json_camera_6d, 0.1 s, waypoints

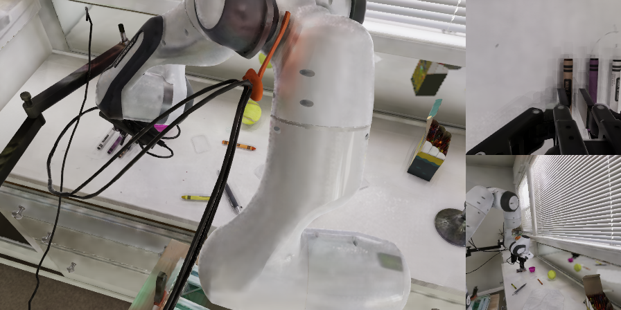R -270 -32 1069, -43 55 71, -84 -53 -10, 17. Camera 846, 0 -61 -79
{"arm": {"position": [-0.270, -0.032, 1.069], "rotation": [-0.321, 0.646, -0.692, -0.844, -0.527, -0.101], "gripper": 0.017}}

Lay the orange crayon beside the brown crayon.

{"arm": {"position": [-0.264, -0.036, 1.064], "rotation": [-0.323, 0.644, -0.693, -0.843, -0.529, -0.099], "gripper": 0.017}}
